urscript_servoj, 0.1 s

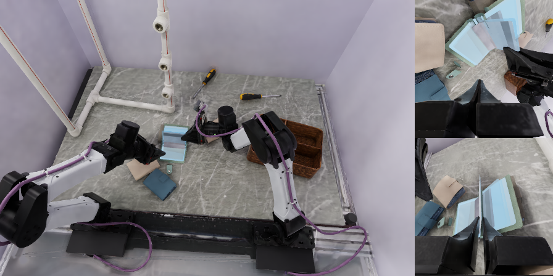R joints 31 128 60 52 -56 8, 337 66 59, 4 99 -15, 93 -9 -35, 6. L joints -24 64 27 -13 6 -82, 245 138 89, 55 -37 -75, 62 -41 66, 0. Camera -180 -46 910, 52 2 -85, 7 -100 2
servoj([0.5448, 2.2383, 1.0501, 0.9138, -0.9728, 0.1322]) # right
rq_move(237) # right
servoj([-0.4148, 1.1120, 0.4772, -0.2191, 0.1132, -1.4387]) # left
rq_move(255) # left

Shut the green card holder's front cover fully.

servoj([0.5447, 2.2184, 1.0517, 0.9600, -0.9701, 0.1253]) # right
rq_move(239) # right
servoj([-0.4166, 1.1162, 0.4797, -0.2271, 0.1118, -1.4338]) # left
